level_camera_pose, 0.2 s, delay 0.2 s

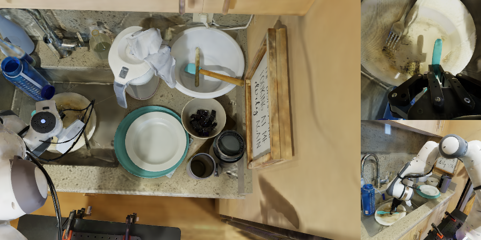R -504 1205 304, -28 94 18, -55 0 -84, 14. Camera 1276, 1 96 27, 100 -1 0
R374801326472594518445500416014

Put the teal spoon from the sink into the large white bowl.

R390786318465592519433489427000
